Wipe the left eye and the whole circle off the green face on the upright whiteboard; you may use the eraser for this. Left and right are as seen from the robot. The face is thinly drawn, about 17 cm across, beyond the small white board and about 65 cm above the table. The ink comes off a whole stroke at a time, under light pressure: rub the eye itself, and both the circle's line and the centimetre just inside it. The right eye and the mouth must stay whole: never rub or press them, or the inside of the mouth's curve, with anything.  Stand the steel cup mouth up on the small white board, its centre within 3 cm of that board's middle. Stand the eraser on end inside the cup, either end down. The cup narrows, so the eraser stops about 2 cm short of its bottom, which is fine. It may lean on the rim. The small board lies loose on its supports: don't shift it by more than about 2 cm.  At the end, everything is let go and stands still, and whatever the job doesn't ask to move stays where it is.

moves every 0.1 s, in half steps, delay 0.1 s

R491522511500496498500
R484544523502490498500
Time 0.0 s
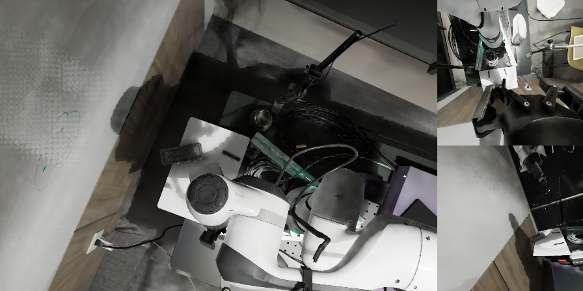C586 R501784224509597478453485413088e608720206

R475568536504484496500
R468582546504482494500
R468578546504482494500
R466580547502482494500
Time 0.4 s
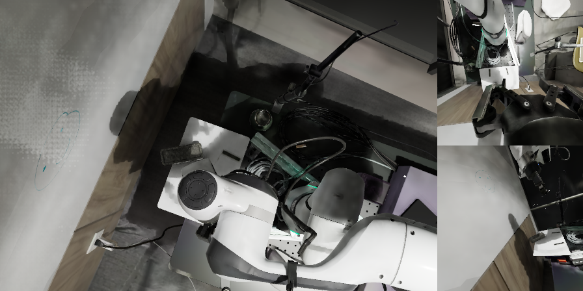C586 R498794228513597481459487410088e603717208

R466580549504480496500
R466582551504480496500
R466584551504478496500
R466584551504478496500
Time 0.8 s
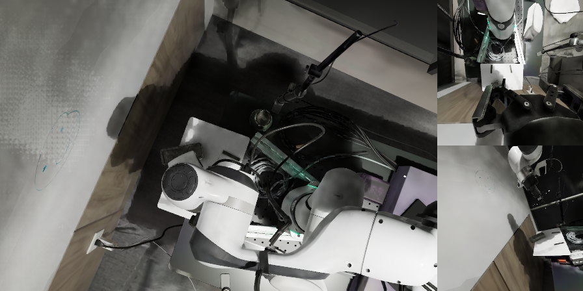C586 R493806234517597484467490406088e593712211

R464584551504478496500
R464586553504478494500
R464586553504480494500
R464586555504480494500
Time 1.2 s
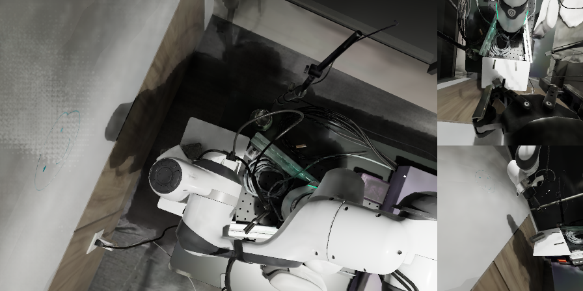C586 R488820241521597488477493403088e580708216

R462586555502480494500
R459584557502478494500
R457582559502478496500
R455582559504478496500
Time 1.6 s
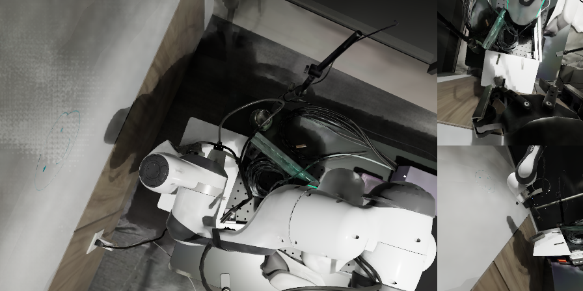C586 R485831246525597492486495401088e567707221

R455582559504480494500
R455582559504480494500
R453580556504480494500
R456574555502482496500
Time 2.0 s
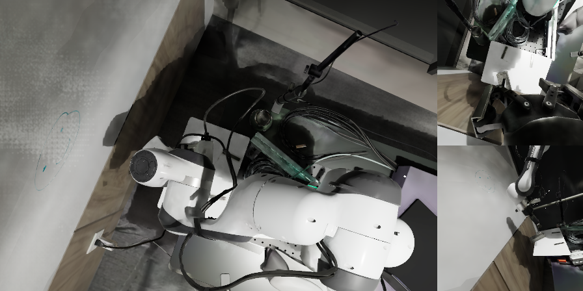C586 R481843253528596496495498400088e554708226

R460564549502484496500
R464554545502486498500
R471536536502488498500
R475528532502490500500
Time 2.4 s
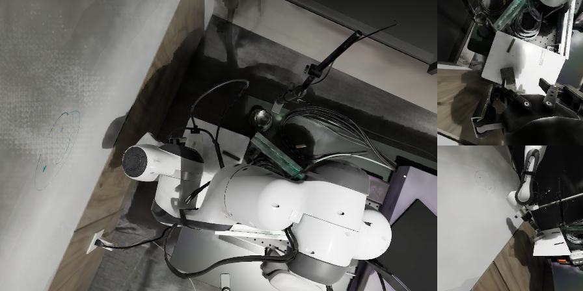C586 R477853257530595499501498400088e543710230

R478522528502492500500
R480518528502492500500
R480516528502492500500
R482516527504492502500
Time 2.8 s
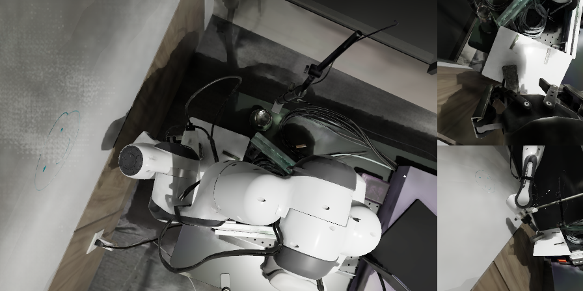C586 R476856259532595500504498400088e538712232

R482516527504494502500
R482516525502494502500
R484512523
R484508521
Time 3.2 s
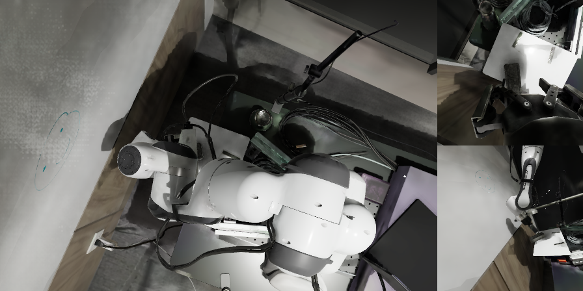C586 R475858260532595501506499400088e536713233

R486504519
R488500519
R489498517
R491498517
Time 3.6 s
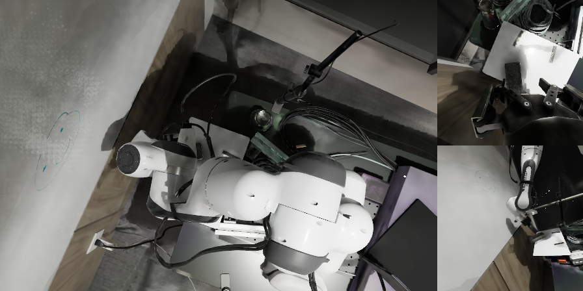C586 R474859261532595501506499400088e535713233

R493498513
R495500510
R498500504
hold
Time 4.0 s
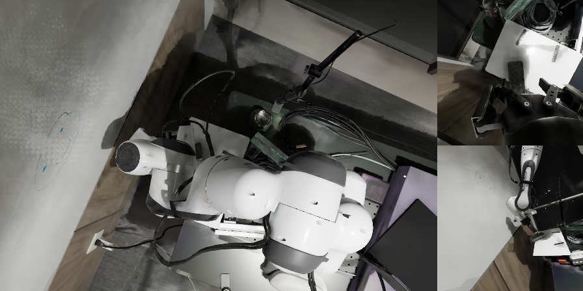C586 R473859263531595502507500400088e535713234

hold
hold
R502514502500496500488
R506526506500494500488
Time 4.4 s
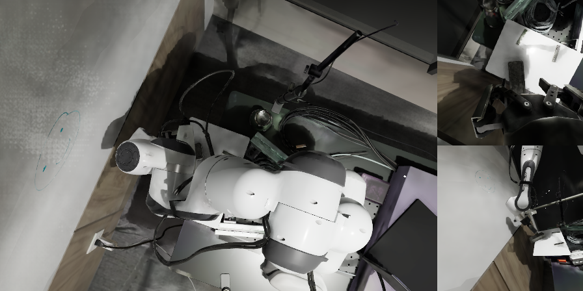C586 R473859263531595502508500400086e534714234

R507534509500494498491
R509536509500494498500
R509530509
R507524507
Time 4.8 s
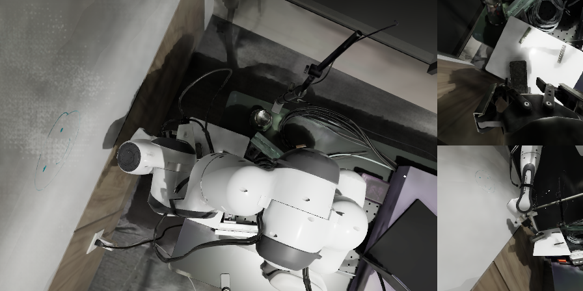C586 R474864264531595503511500401077e532715235

R506520506500496500500
R506518506
R506518504500496500500
R506514504
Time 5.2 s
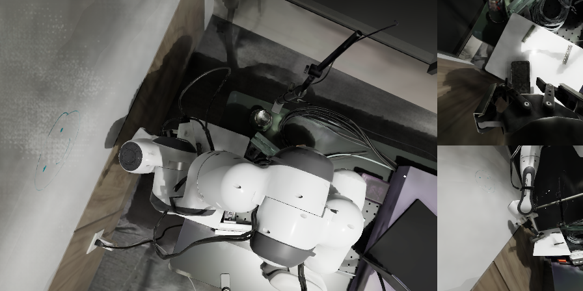C586 R474866265531595504513500401077e529716236

R506508502
R504504500
hold
hold
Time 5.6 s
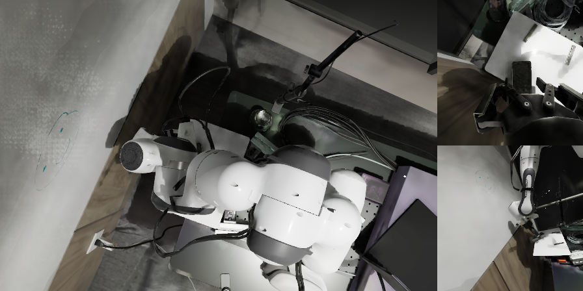C586 R474868265531595504513500401077e529717236

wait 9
R502498500500500502460
R502498500500500502460
R502498500500500500460
R502496500500500500460
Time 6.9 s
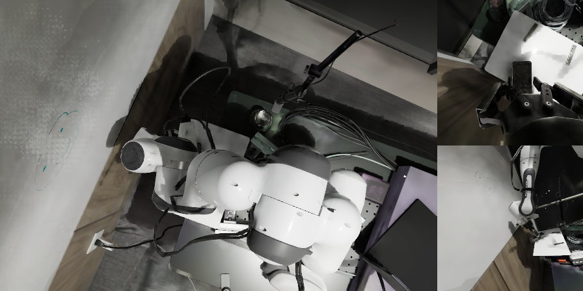C586 R475868265531595504513500401053e529717237

R500496500500500500460
R502496500500500500460
R502496500500500500460
R502496500500500500460
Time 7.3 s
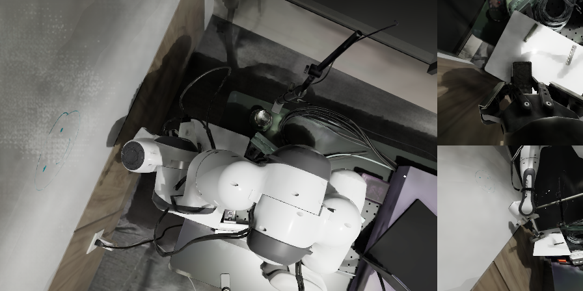C586 R475868265531595504513500401050e529717237

R502496498
hold
hold
hold
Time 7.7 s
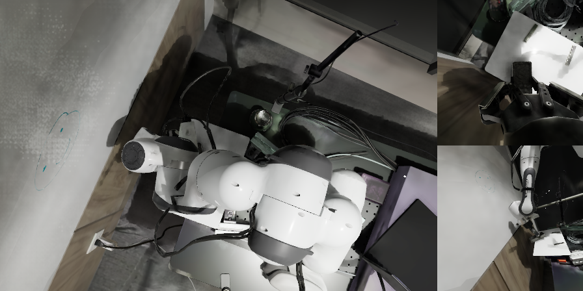C586 R475868265531595504513500401050e529716236

R500472500500500502490
R498444500502502506490
R496404494501504512490
R499372488503506516490
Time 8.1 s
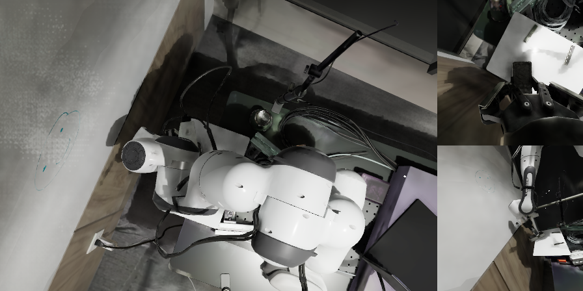C586 R474863266528596505513501401050e535714234

R498350474502508524490
R497340460502510530490
R494338445503512536490
R491340437503512540490
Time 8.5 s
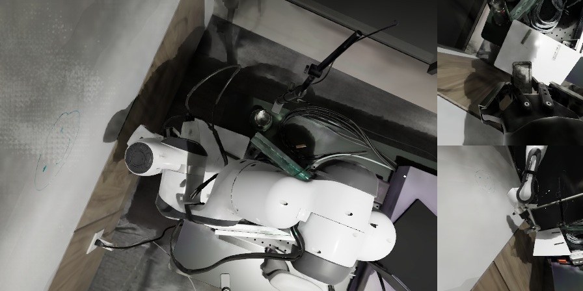C586 R471841265514599507509506401050e553708227

R489342431503514542490
R490344429502516544490
R488346429502516544490
R487348431502516544490
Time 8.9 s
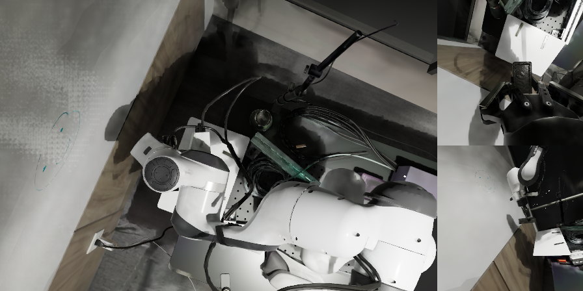C586 R467815256489599511501511401050e579708216

R485350431502516544490
R485350433502516544490
R483350432502516544490
R481352432502516544490
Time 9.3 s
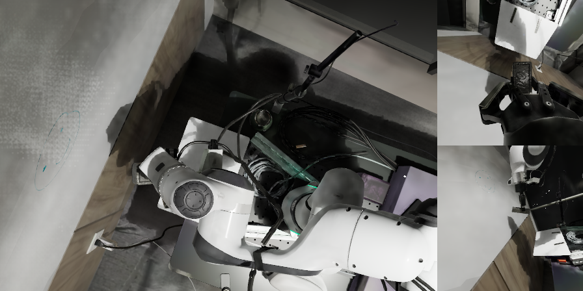C586 R464795250470594515494514401050e596714210

R479352434501516544490
R477352434500516546490
R469352437500516546490
R461348439500514548490
